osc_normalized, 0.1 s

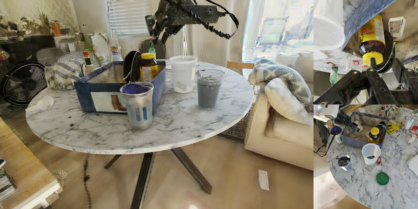R 577 -291 224, 26 60 -76, -90 44 4, 32. Camera 101 -656 286, 68 57 -46, 61 -79 -6

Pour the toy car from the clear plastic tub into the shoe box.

[0.031, -0.019, -0.016, 0.014, -0.022, 0.023, 0.28]
